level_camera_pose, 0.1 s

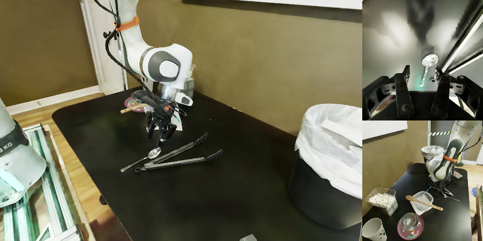R -77 444 517, -27 92 -29, 75 1 -67, 53. Camera 500, 3 56 83, 100 -6 0
R481611379473592471575501433053

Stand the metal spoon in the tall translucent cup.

R480611379473592471575501433053
